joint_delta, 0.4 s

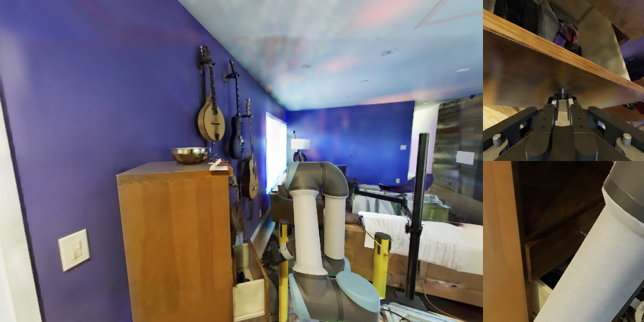R joints -257 -61 154 -198 -40 -117, 386 -245 32, 78 0 -62, 46 -68 57, 12. Camera 139 600 707, 38 -92 -12, -93 -38 -3

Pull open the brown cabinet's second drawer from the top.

R454474506573507431488
